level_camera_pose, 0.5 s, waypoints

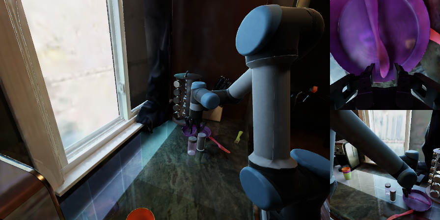R 183 508 829, 0 100 0, 80 0 -59, 34. Camera 551, 1 40 92, 100 -1 0
R546627457500600500580500441034

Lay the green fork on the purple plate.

R546621457500600500580500441055
